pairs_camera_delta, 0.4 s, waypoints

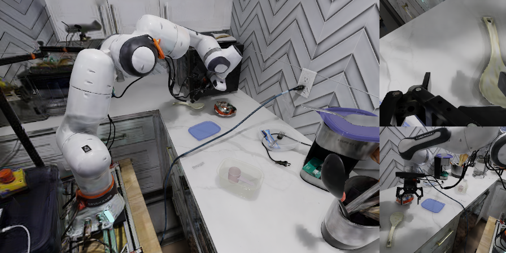R 22 -157 1046, -57 52 64, 31 -58 75, 86. Camera 577, -1 -82 -57

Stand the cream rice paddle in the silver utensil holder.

position x=-4 y=-11 z=+89 rotation rx=-1.6 ry=-1.7 rz=+2.0 grip=+1
